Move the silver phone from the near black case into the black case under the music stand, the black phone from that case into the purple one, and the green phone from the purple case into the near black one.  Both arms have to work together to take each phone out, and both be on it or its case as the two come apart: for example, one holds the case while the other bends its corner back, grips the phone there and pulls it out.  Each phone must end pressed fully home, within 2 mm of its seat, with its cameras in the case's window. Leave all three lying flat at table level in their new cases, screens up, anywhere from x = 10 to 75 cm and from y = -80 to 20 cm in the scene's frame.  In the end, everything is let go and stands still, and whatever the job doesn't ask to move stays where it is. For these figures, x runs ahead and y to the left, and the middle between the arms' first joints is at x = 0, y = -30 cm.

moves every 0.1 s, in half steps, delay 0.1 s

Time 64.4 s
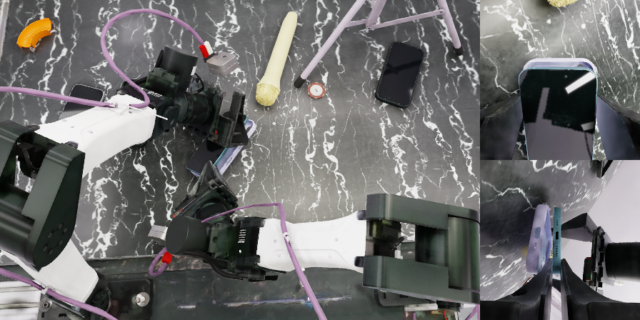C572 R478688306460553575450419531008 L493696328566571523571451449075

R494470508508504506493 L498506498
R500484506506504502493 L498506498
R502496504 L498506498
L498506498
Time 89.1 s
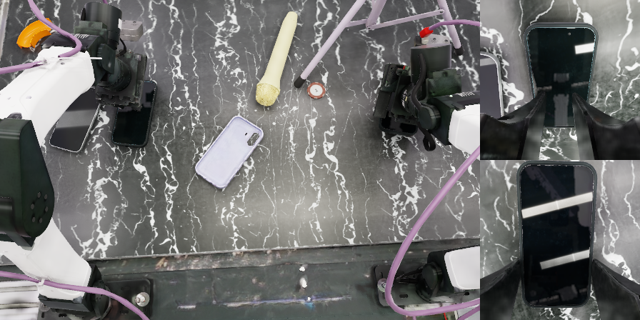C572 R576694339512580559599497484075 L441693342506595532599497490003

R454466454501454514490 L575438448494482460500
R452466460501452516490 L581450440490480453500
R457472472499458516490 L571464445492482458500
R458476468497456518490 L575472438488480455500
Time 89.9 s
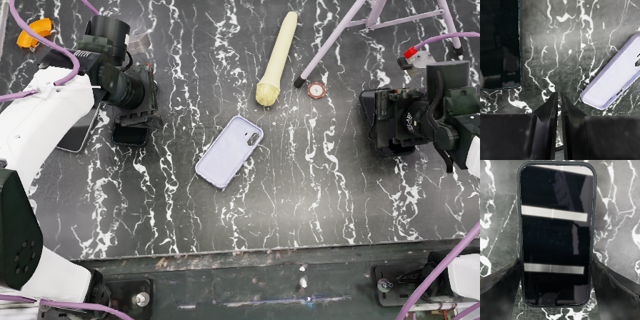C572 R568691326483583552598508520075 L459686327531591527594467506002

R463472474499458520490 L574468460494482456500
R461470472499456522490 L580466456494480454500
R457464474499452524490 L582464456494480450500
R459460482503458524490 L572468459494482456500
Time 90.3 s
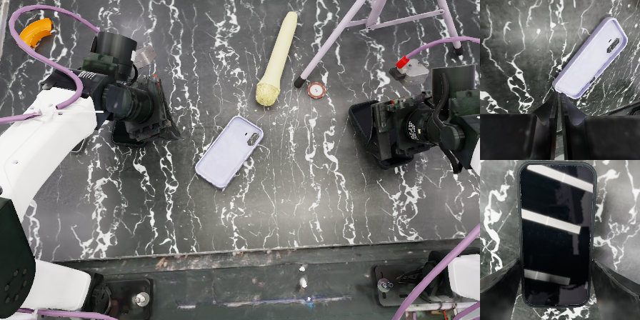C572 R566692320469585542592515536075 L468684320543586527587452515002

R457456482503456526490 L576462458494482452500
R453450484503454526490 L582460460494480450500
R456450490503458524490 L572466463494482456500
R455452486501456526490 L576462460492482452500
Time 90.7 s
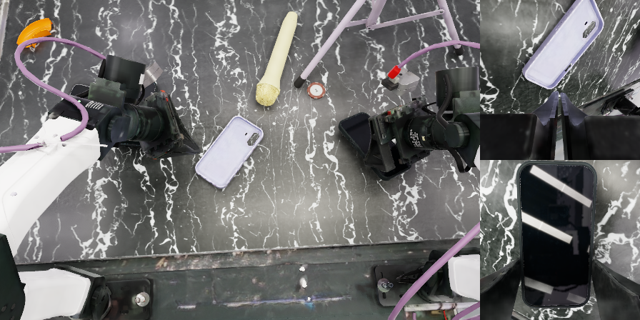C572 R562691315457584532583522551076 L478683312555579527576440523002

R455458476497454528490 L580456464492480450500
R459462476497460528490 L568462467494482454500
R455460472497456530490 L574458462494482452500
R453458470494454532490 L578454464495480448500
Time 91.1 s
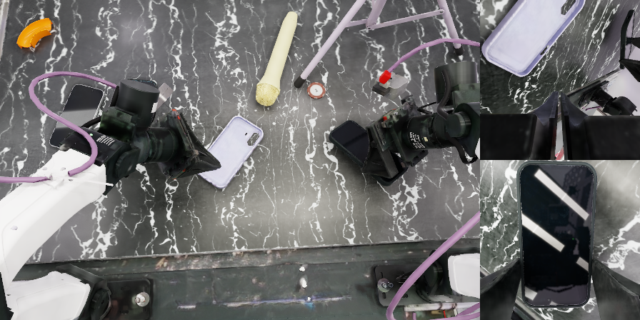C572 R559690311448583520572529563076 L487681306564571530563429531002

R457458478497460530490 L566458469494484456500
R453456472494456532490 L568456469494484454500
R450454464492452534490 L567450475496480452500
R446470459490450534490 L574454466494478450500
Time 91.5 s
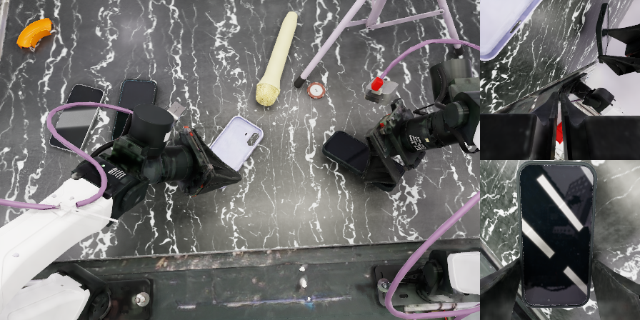C572 R557688308441580506557536574076 L497679299573560531548421538002

R446484457490452534490 L578452462495478448500
R454506466493466530490 L575452482496476450500
R461516476495478528490 L570454495496474450500
R469512486497490524490 L567474519498476458500
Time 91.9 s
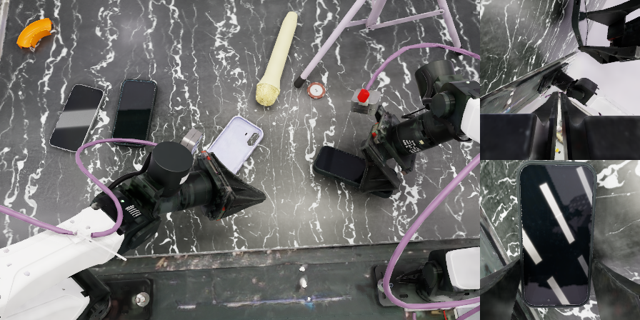C572 R554692304437577492540542581076 L508678291581548533532416544002

R471506489497494522490 L566492535498480466500
R472496491499498522490 L560502551501484472500
R472492491497498520490 L551498555505488476500
R473492489495498520490 L550478552511492477500
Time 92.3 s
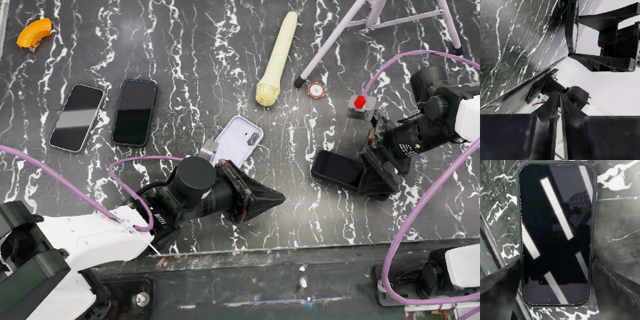C572 R553695304435576491538542582075 L516688295581547536525418551002

R474494491495498518490 L548462548513494477500
R475496489495500518490 L542460542513496479500
R475498489495500518490 L534468534509498482500
R476496491495500518490 L525472523507498484500
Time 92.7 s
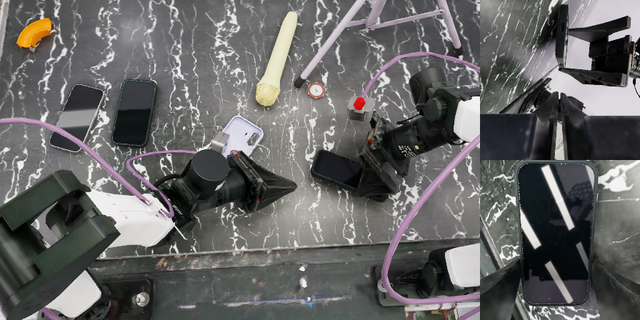C572 R553696303435575491538542582075 L522687300582542539521415548002

R476496491495500518490 L519474519505498486500
R476496491495500516490 L519474519505498488500
R476496491495500516490 L521476521505498488500
R476498493495500516490 L523478521505500488500
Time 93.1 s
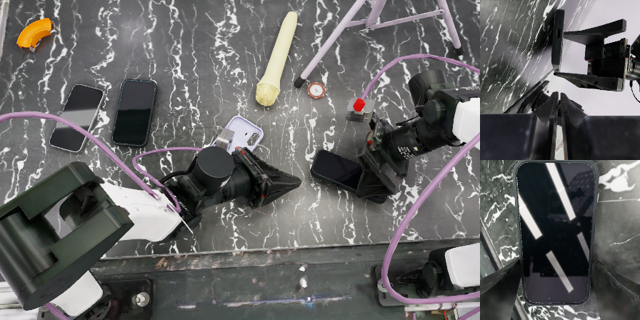C572 R553696303435575491538543582075 L523688301582541539520415548002

R476500491495500516490 L521482521505500488500
R476500493495500516490 L517480517504500490500
R476500491495500516490 L513476515505498488500
R476500493495500516490 L509470512505498488500
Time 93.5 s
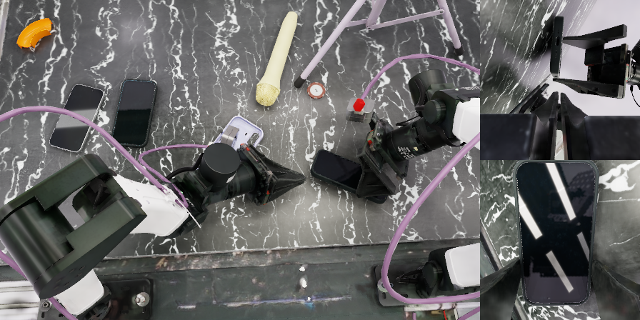C572 R553696303435575491538543582075 L525689303582541539520415548002

R476500493495500516490 L508472510505498488500
R476500493495500516490 L508474510504498490500
R476500493495500516490 L508474510502498490500
R476500493495500516490 L506478508502498492500
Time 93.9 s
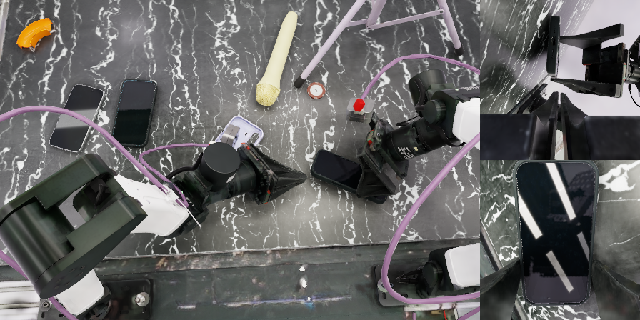C572 R553696303435575491538543582075 L525688303583539540518414547002

R476500493495500516490 L504482506502500494500
R476500493495500516490 L502490502
R476500493495500516490 L500494502
R476500493495500516490 L502496500
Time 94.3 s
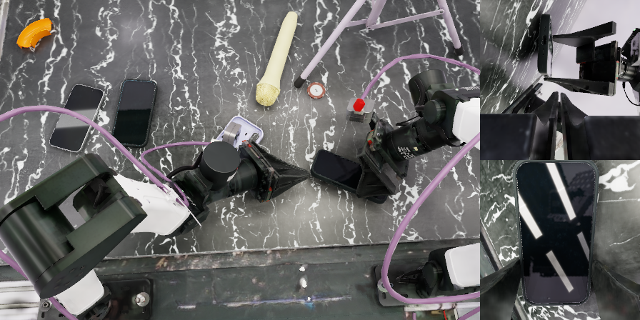C572 R553696303435575491538543582075 L526686304584537540516413547002

R476500493495500516490
R476500493495500516490
R476500493495500516490
R476500491495500516490
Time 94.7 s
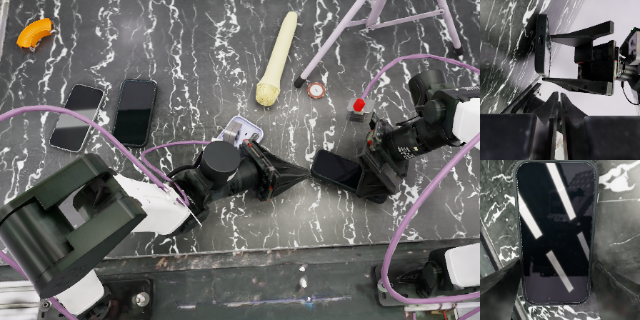C572 R553696303435575491538543582075 L527685304584536541515412546002

R476500493495500516490
R482502493497500512490 L506504500
R488504495498500508490 L514506503
R492506498500500504490 L520508507
R498506500500500500490 L522516507
R498506500 L520522505
R496506498 L520522503
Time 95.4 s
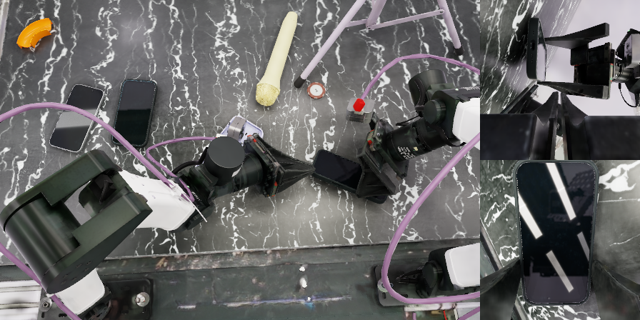C572 R553696303435575491538543582075 L529685306584535540515412546002

R496506500 L516518503
R496506500 L516518505
R496506500 L516518505
R498506500 L516518505
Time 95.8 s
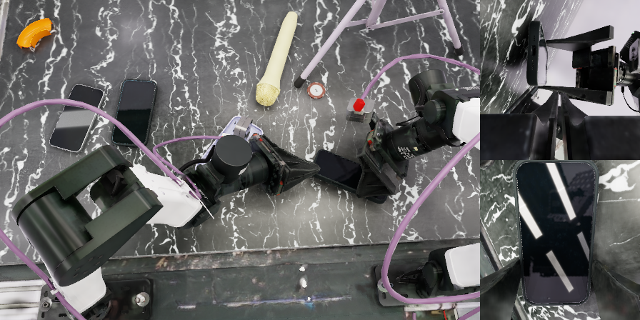C572 R553696303435575491538543582075 L532686307585536540515413546002

R496506498 L510514502
R496506500 L506512500
R496506500 L502510502
R496506500 L502510502
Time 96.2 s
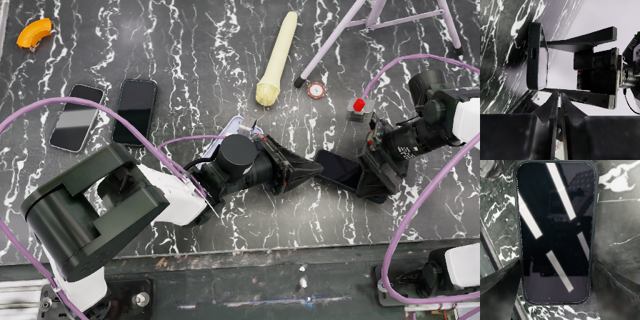C572 R553696303435575491538543582075 L533687307585536539516413546002

R496506498 L502510500
R498506500 L502512500
R496506500 L500510500
R496506500 L500508500
R496506498
R496506500
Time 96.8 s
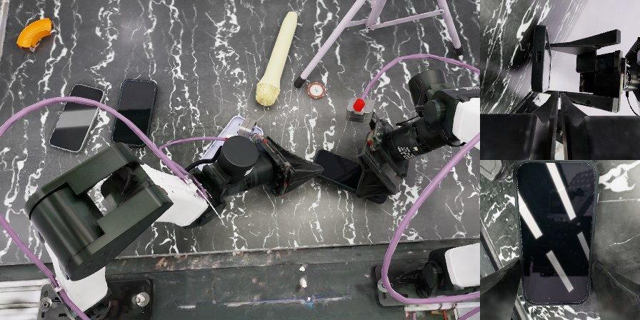C572 R553696303435575491538543582075 L533688307584537540516413546002

R496506500
R496506500
R498506500 L500500500500500500540
R496506500 L500500500500500500540
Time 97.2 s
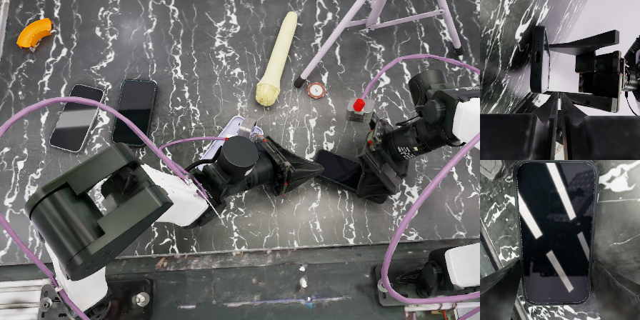C572 R553696303435575491538543582075 L533688307584536540516413546012

R496506498 L500502500500500500540
R496506500 L498504498498500500532
R496506500 L498510496498500502527
R496506500 L496512496496500504514
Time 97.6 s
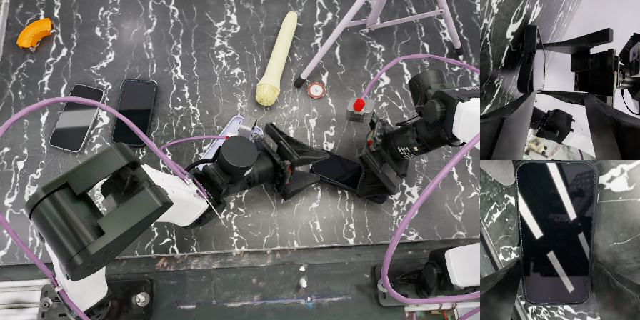C572 R553696303435575491538543582075 L533687308585534541513412545070

R498506500 L496514496
R496506500 L496512496
R496506500 L496512496
R496506498 L496512496
R496506500 L496510496
R496506500 L496510498
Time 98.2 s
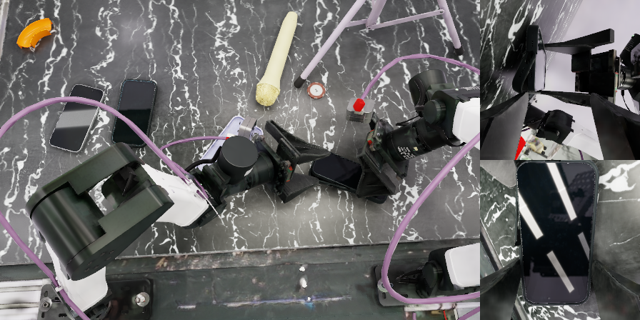C572 R553696303435575491538543582075 L533687307584535541514412546070

R498506500 L496508498
R496506500 L498506498
R496506500 L498504498
R496506500
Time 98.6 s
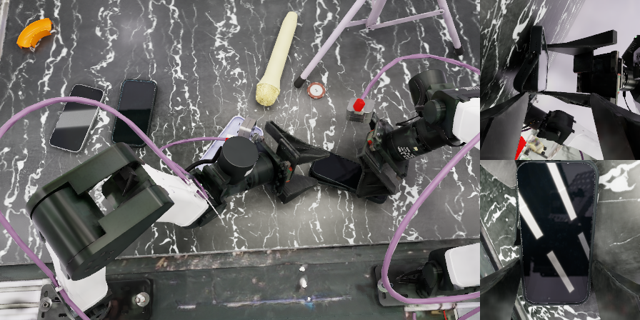C572 R553696303435575491538543582075 L533688307584536541515413547070

R496506498
R496506500
R496506500 L502502500
R496506498 L504504502
R496506498 L506504504
R496506498 L510504506
R496506500 L514498509
R496506500 L515494513
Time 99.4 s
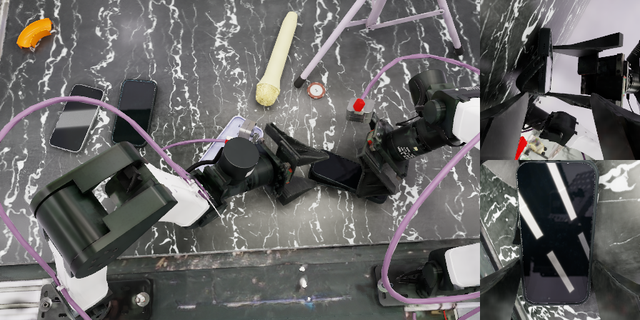C572 R553696303435575491538543582075 L533690307584537540516414548070

R496506500 L513500515504490502488
R498506500 L511508517506480508488
R498506500 L507512514507472512478
R496506500 L505508516509468512486
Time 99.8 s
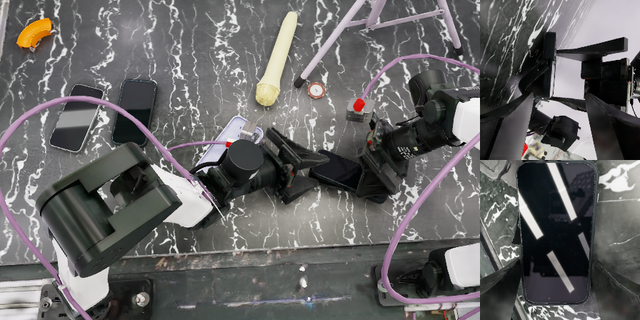C572 R553696303435575491537543582075 L534693307579541546517414548050

R496506500 L503510512509468512477
R496506498 L504506510508470510486
R496506500 L504504504508472510477
R496506500 L508502500506476508486
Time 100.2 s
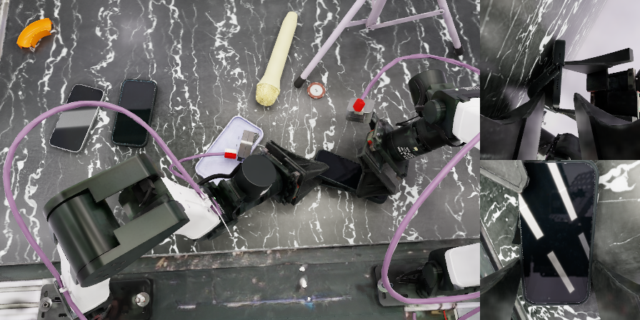C572 R553696303435575491537543582075 L535696307569544557517413547024

R496506500 L506498502506482504490
R496506500 L508488506504488500500
R496506500 L508488506
R496506498 L508488504
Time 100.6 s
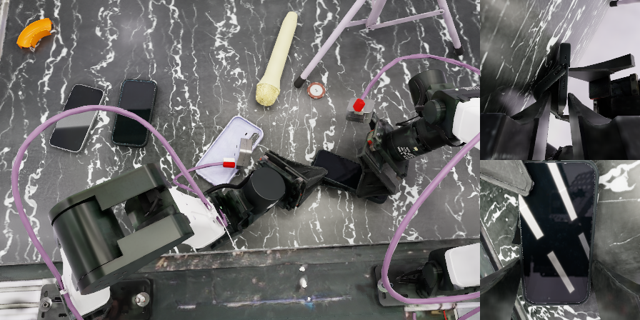C572 R553696303435575491537543582075 L535696307565545561516413547018

R496506498 L508488504
R496506498 L508488504
R496506500 L508488504
R496506500 L508488502
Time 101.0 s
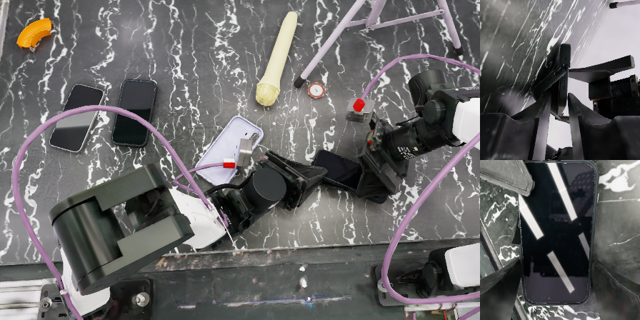C572 R553696303435575491537543582075 L535696307565545562516413547018

R496506500 L508488502
R496506500 L508488502
R496506498 L508488502502502498482
R496506498 L506488502502502498482
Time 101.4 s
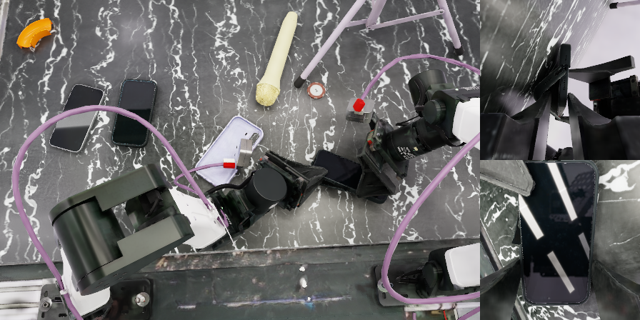C572 R553696303435575491537542582075 L535696307564545562516413546010

R496506500 L506490502502502498489
R496506498 L504492500498502498492
R496506498 L504492500498500496492
R496506498 L504492500498500496492
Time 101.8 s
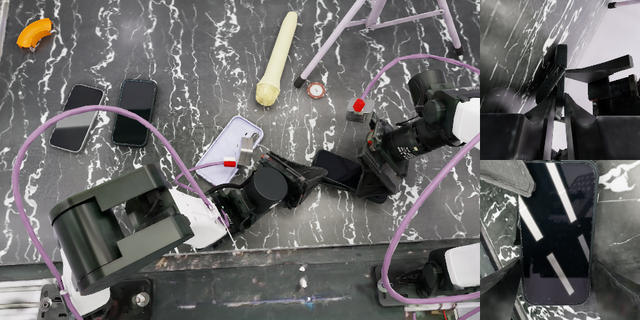C572 R553696303435575491537542583075 L535696307564545562516412545008

R496506500 L502480502494500498492
R496506498 L502468506492502500492
R496506498 L502454510488502501492
R496506498 L503442512484502501492
R496506498 L509434514484502497492
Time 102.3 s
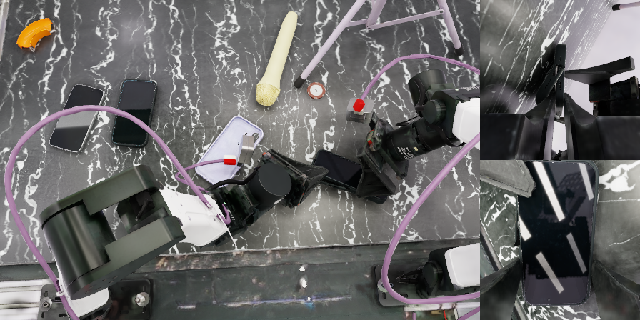C572 R553696303435575491537542583075 L535695308562551560521416549008

R496506498 L511430519486502495493
R500506500 L513434519494502490493
R500506500 L515438519503500484493
R500506498 L515444515507500482493
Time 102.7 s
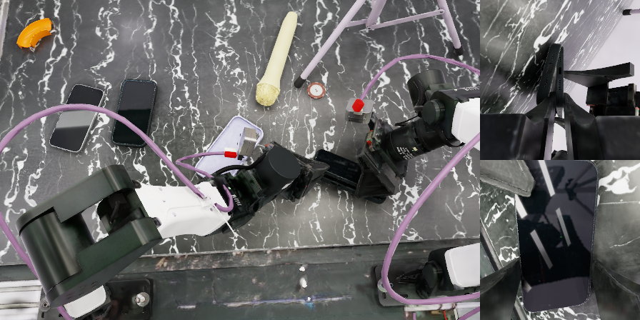C572 R552696303435575491537542583075 L535692309559558556526421556008

R500506498 L515446515509500482493
R500506498 L515446515509500482493
R500506498 L515446515509500482493
R500506498 L515446515509500482493
R500506498 L515446515509500482493
R500506498 L515446515509500482493
R500506498 L515448515509500482493
R500506498 L513452515509500484493
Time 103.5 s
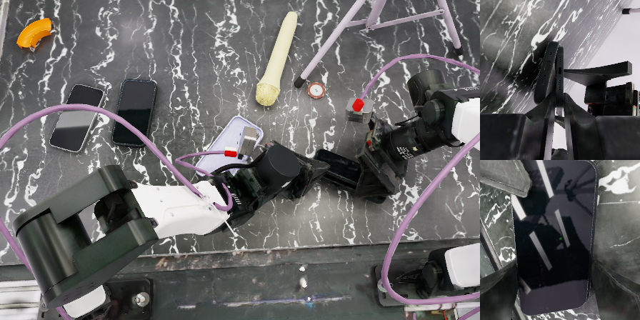C572 R552696303434575491537543582075 L535691309560557556525421556008

R500506498 L513460513507500486493
R500506498 L512472509506500490493
R500506498 L508484502504500494493
R500506498 L504494500
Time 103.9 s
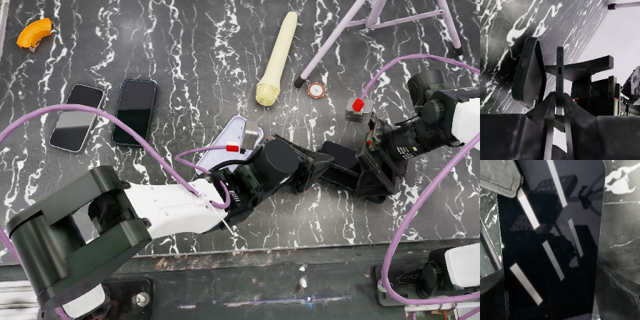C572 R552696303434575491537543582075 L537686311563552558519417553008

R500506498
R500506498 L500504498
R500506498
R500506498
R500508498506500498490 L498506494506500498493
R500510496512500495490 L494508492512500495493
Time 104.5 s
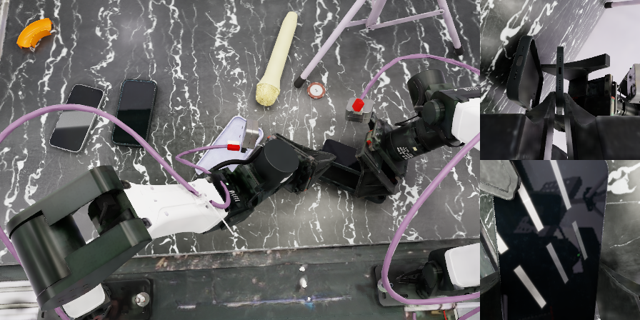C572 R552696303434575491538543582075 L537685311564551558519417552008

R498512494520500493490 L493512488518500493493
R498512494522500491490 L487524479522500495493
R498512494523500489490 L489526479524500495493
R498510496520500491490 L493528482524500493493
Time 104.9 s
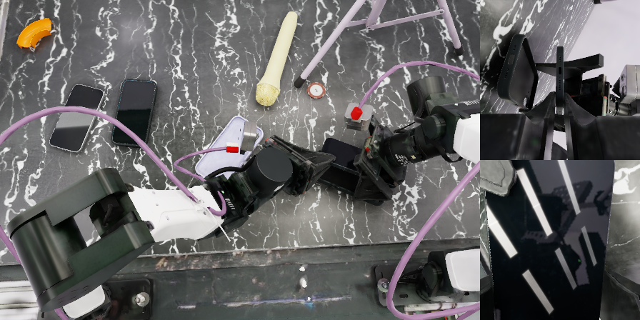C572 R552697303437578499538531587075 L536684310566542563514412544008

R498510496520502491490 L493528484524500493493
R498510496520502491490 L493528482524500493493
R498508496516502493490 L491526486520500495493
R500506496512502495490 L491526488518498497493
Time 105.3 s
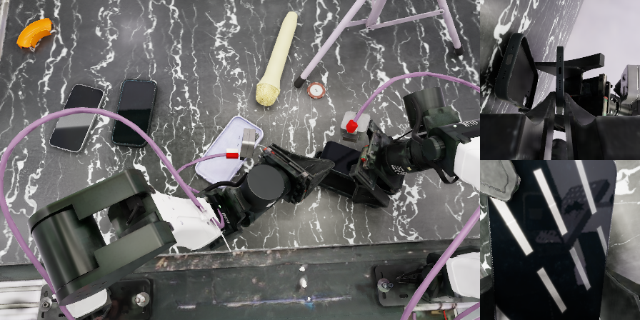C572 R552698302441581509539518590075 L536685307569531566510406534008

R500504498506502496514 L490524492512498501493
R500504498504502498513 L490522494508498502493
R500504498502502498512 L490522496
R496500494 L488524497
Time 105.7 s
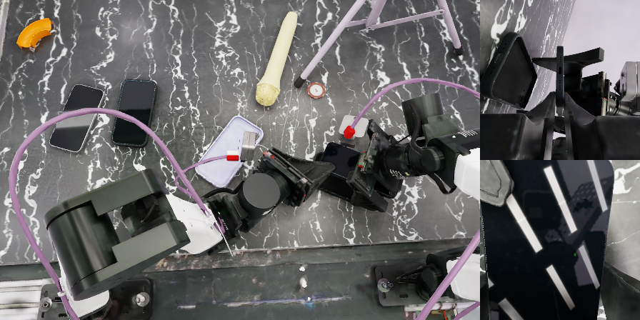C572 R552699303443581513540514591087 L537685307569527567509405530008

R495500488 L488526495
R495500488496500504500 L488526497
R497500488494500504500 L490526498
R488486495484500495500 L492524500498498506493
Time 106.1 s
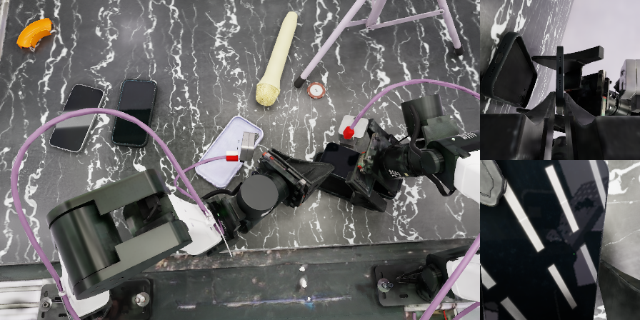C572 R552699303444581513540513591087 L536685307569526567508404528008

R480474503477498489500 L492522498498498506493
R480474505479498489500 L494520498496498506493
R481468517481498487500 L496516498498500506493
R487466519483500487500 L498512498
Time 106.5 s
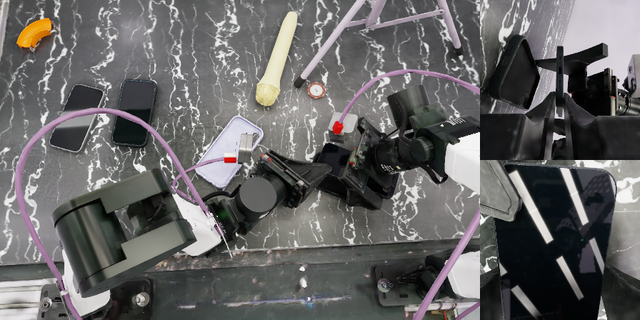C572 R550697302447585504539521590087 L535687307568526568508405528008

R487464523483500485500 L498510498
R489468521489500489500 L498510498
R493472516490500490500 L498508498
R493476512490500492500 L498508498
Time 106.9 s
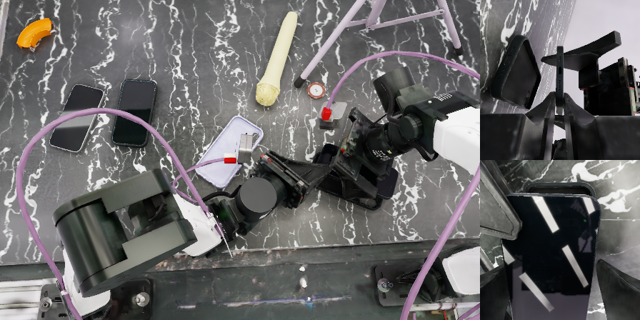C572 R548694304452588497540525588087 L535687307568527568509405529008

R491474518490498492500 L500508498
R489474521492498492500 L500504498
R489472521492498492500
R491472518492498492500
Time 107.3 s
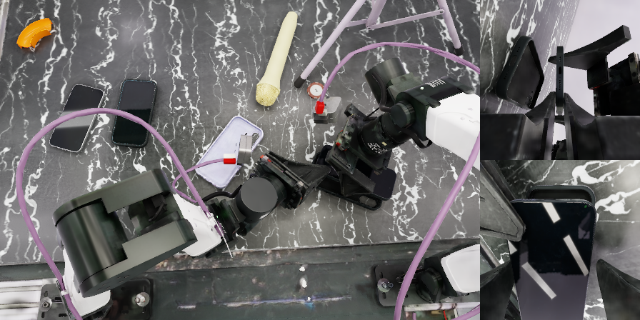C572 R546692306456589492541528587087 L535688307568528568510405529008

R493478514494498494500
R497482512
R498486510
R497486512
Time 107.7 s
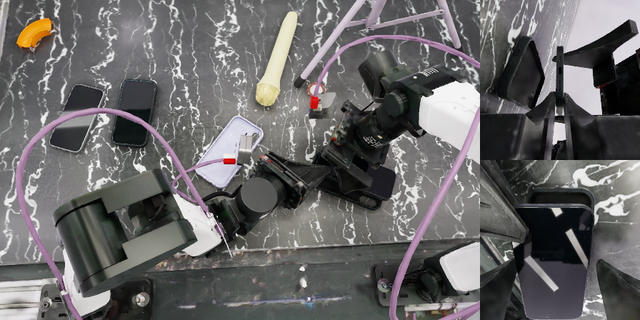C572 R546691305458590489541530586087 L535688307568528568510405529008

R495486514
R495486516
R495488514
R498492508
